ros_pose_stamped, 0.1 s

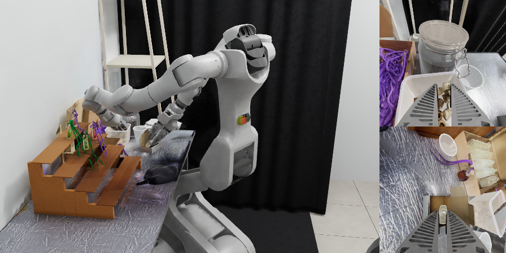R 230 6 37, 47 36 -80, 80 21 56, 15. L 418 20 55, 22 -69 -69, -89 -44 16, 29. Base. Camera -1226 1323 831, 63 -69 -34, -74 -67 0
right_pose: {position: {x: 0.2303, y: 0.0065, z: 0.0369}, orientation: {x: 0.554, y: 0.771, z: 0.301, w: 0.090}}
right_gripper: {position: 0.0153}
left_pose: {position: {x: 0.4181, y: 0.0198, z: 0.0546}, orientation: {x: 0.797, y: -0.458, z: 0.290, w: 0.266}}
left_gripper: {position: 0.0294}
base: {forward: 0.0000, left: 0.0000, turn_left: 0.000}

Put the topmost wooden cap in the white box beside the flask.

right_pose: {position: {x: 0.2317, y: 0.0065, z: 0.0360}, orientation: {x: 0.554, y: 0.771, z: 0.301, w: 0.090}}
right_gripper: {position: 0.0085}
left_pose: {position: {x: 0.4182, y: 0.0183, z: 0.0523}, orientation: {x: 0.797, y: -0.458, z: 0.290, w: 0.267}}
left_gripper: {position: 0.0303}
base: {forward: 0.0002, left: -0.0001, turn_left: -0.001}
